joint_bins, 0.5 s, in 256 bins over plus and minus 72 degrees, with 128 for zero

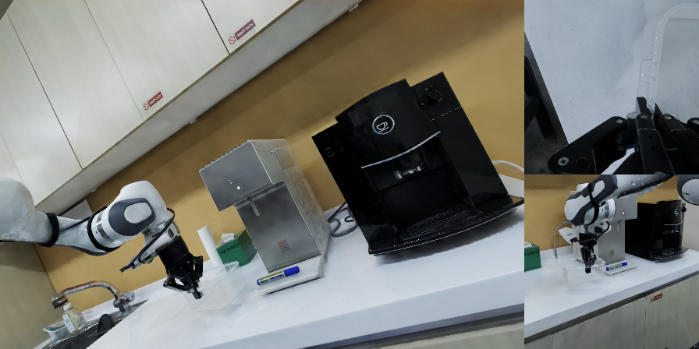R joints 81 41 -67 -108 43 122 101, 588 241 82, 7 -1 -100, 96 -26 7, 5. Camera 35 -305 273, 93 36 3, 34 -83 -45

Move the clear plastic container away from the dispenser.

81 150 152 186 128 112 114 0
